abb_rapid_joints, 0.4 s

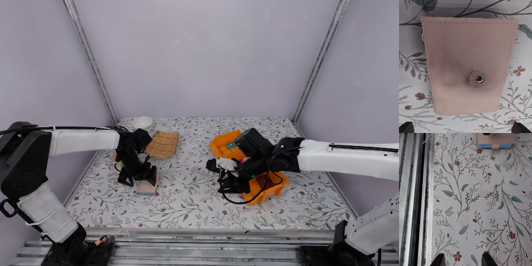R joints 54 85 59 -28 -22 -25, 169 -52 155, 3 66 -75, 100 -5 -1, 33. L joints -26 95 59 -54 8 -26, 239 253 59, -5 -12 -99, -3 -99 13, 90. Camera -169 8 666, 77 2 -64, 2 -100 -1
T_ROB_R: MoveAbsJ [54.5,85.5,59.3,-27.8,-21.6,-25.4], vmax, fine, tool0;
T_ROB_R: g_MoveTo 32.5;
T_ROB_L: MoveAbsJ [-26.5,95.4,59.2,-53.5,8.0,-25.6], vmax, fine, tool0;
T_ROB_L: g_MoveTo 89.6;

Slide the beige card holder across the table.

T_ROB_R: g_MoveTo 31.6;
T_ROB_L: MoveAbsJ [-26.2,98.9,58.3,-47.5,8.3,-23.6], vmax, fine, tool0;
